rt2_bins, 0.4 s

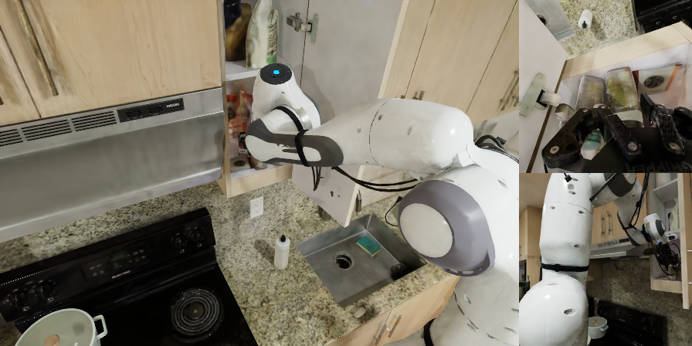R 690 89 724, 46 -9 -88, 22 98 1, 48. Camera -85 388 1282, 74 -28 -61, -34 -94 1

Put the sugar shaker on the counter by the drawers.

0 127 128 132 128 128 128 230
